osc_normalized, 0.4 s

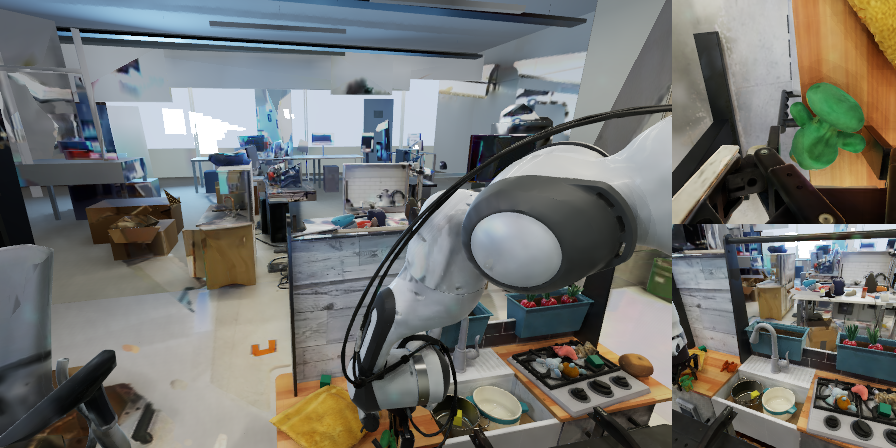R 490 246 13, -1 -1 -100, 100 -6 -1, 63. Camera -41 463 711, 95 -13 -28, -14 -99 0

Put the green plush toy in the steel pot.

[0.001, -0.003, 0.003, 0.000, 0.000, 0.000, 0.50]
